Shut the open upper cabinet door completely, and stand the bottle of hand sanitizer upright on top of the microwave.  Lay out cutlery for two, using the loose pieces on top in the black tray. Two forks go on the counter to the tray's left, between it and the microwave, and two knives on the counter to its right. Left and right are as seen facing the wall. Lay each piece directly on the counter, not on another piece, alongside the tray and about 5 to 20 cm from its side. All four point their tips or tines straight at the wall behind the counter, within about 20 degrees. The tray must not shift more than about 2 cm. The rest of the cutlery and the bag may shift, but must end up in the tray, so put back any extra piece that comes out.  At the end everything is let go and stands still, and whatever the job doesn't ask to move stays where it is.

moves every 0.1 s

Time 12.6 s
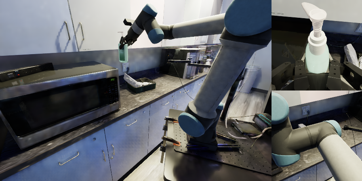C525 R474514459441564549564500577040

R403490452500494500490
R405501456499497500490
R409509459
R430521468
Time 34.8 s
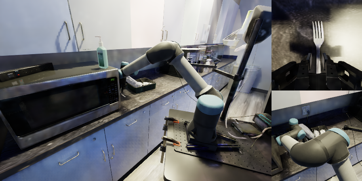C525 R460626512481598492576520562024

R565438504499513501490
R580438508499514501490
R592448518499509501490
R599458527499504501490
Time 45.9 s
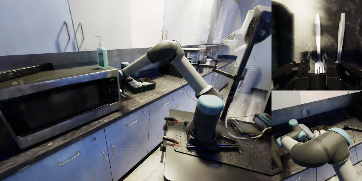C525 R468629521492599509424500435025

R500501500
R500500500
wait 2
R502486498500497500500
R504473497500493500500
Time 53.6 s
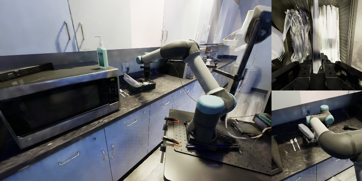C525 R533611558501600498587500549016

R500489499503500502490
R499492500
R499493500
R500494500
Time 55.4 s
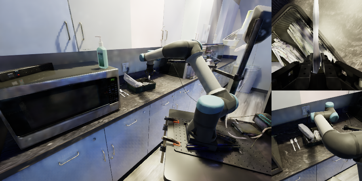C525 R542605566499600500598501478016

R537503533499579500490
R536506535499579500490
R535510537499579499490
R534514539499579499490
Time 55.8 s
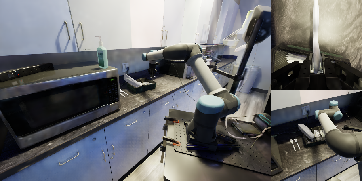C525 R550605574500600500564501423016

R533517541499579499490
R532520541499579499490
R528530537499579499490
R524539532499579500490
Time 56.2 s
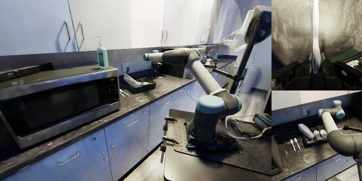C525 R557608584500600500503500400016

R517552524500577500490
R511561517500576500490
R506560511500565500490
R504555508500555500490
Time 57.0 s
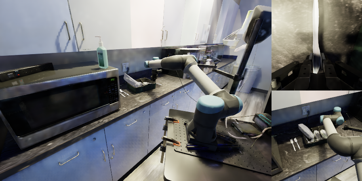C525 R560627590500600500425500433016

R503515500499504500517
R502512499499502500517
R502510499499501500517
R502509499499501500517
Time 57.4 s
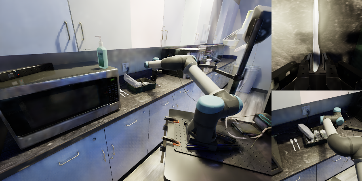C525 R560629590500600500424500435028

R502508499499500500508
R502506499
R501504499
R501501500
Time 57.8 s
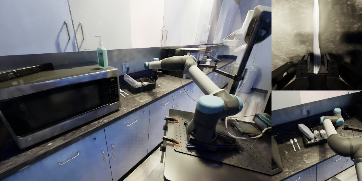C525 R560631589500600499424499435033

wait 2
R500498500
R499498500
R499498500
R499498500
R499498500
R499498500
R499498500
R498484501
R496471501501499500500
R484450503500494499500
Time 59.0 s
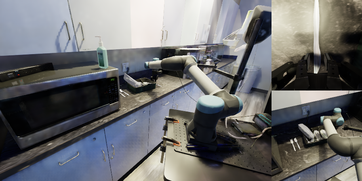C525 R560629589500600499424499435033

R471433506500490499500
R453431496498493497489
R439434485496499494489
R429454467494510491489
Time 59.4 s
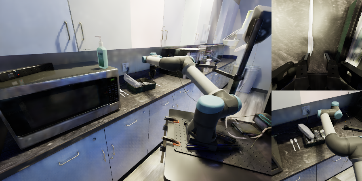C525 R551613589502600498427500431027

R423470453491519488490
R433498451491521488500
R445521454490520489500
R465537467492514492500
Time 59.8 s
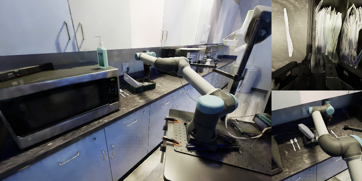C525 R535609578510599490418503443022

R481546478494508494500
R491539487496504496500
R496529493497502498500
R498519496
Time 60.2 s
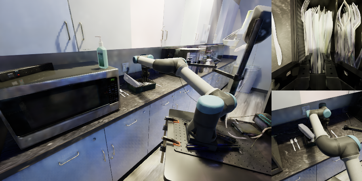C525 R532617574513598485415503448022

R498512498
R498509499
R498507499
R499505499
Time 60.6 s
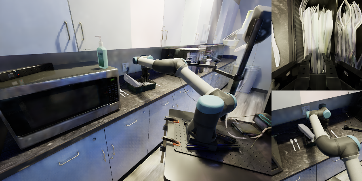C525 R531619574513598484415503448022

R499503500
hold
hold
hold
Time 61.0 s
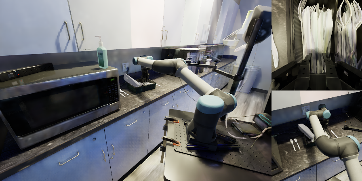C525 R531620574513598484415503448022

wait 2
R502505497
R504511494
R505512494
R505511494
R504506496
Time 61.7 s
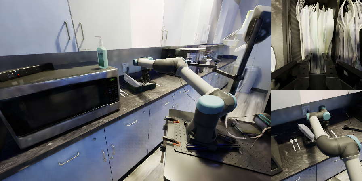C525 R532624573514598484415503448022

R503502498
R502499499
R502498500
R502497500
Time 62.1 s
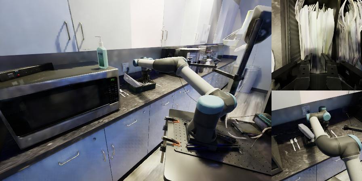C525 R532625572513598484415503448022

R502497500
R502497500
R501497500
R501498500
R501498501
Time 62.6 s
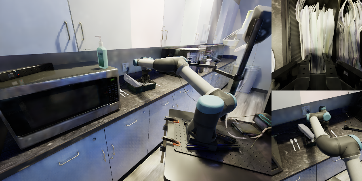C525 R532624572513598484415503448022

hold
hold
hold
hold
hold
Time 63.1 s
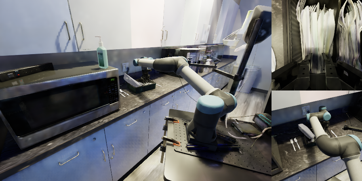C525 R532624572513598484415503448022

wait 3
R500502499
R500502499
R500504499
R500506499
R500507499
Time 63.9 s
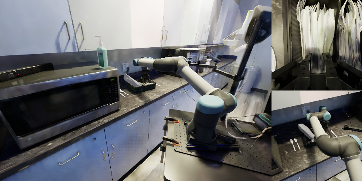C525 R532624572513598484415503448022

R500508499
R500507499
R500505499
R500504499
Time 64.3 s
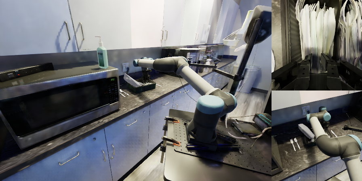C525 R532625572513598484415503448022

R500503499
R500502499
R500502499
R500502499
R500502499
R500502499
R500502499
R500502499
R500502499
R500502499
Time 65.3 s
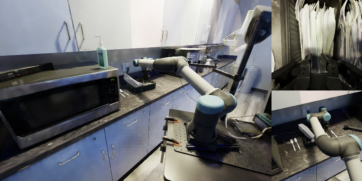C525 R532625572513598485415503448022

R500502499500500500478
R500502499500500500478
R500502499500500500478
R500502499
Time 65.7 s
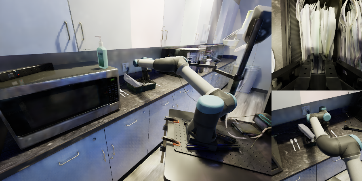C525 R532625573513598485415503448012

R500503498500500499487
R500502498499500499490
R500502498499500499490
R500502498499500500490
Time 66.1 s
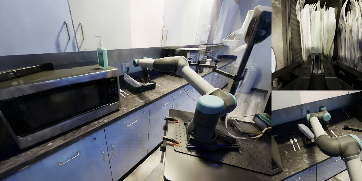C525 R533625573513598485415504448010

R500502498
R499503499
R499503499
R499502499
R500502499
R500503499
R499495500
R499488501
R500473500506499503490
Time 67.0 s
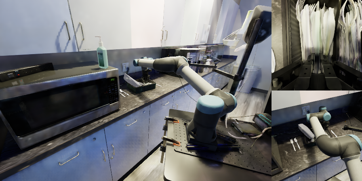C525 R532624572513598485415503448010

R500460500511499506490
R501451499515499509490
R501445498518499510490
R501455499514499508490
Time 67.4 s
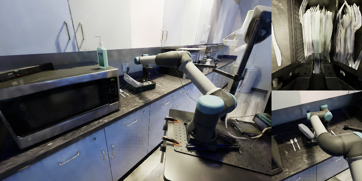C525 R532615572507600494415503448010

R501466499510500506490
R501477500506500504490
R501485500504500502490
R501489501
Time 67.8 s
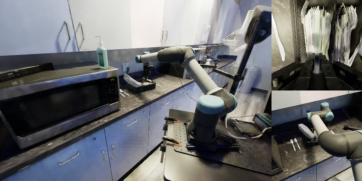C525 R533610572504600500415503448010

R501491501
R500492501
R500494501
R500497501
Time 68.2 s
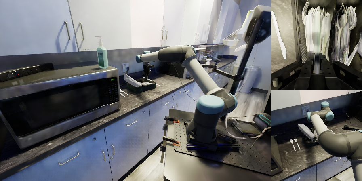C525 R533608572503600502415504448010

hold
hold
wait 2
R506501503499490500490
R512502505499480501490
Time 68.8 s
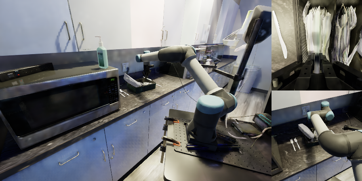C525 R533607572503600502416504446010

R524502510499462502490
R533503513498447502490
R540503517498436503490
R544503518497429503490
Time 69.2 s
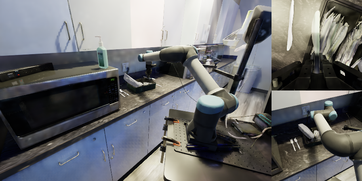C525 R540607575501600502443502418010

R546503519496425502490
R548504519496423502490
R548506518496423501490
R548508518495422501490
